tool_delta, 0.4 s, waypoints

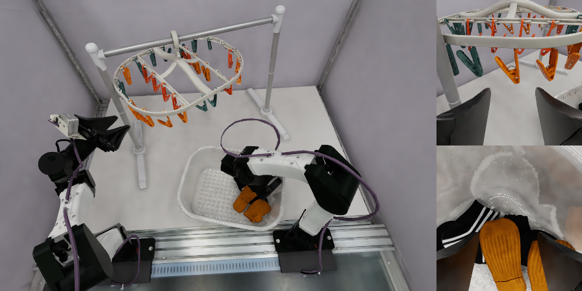R 136 821 379, 47 81 34, 59 0 -81, 70. L -319 538 456, 61 -25 75, 77 -2 -63, 56. Camera 881, -2 83 56, 100 3 0

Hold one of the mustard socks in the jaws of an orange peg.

R480486528505499501501 L500500500500500500499
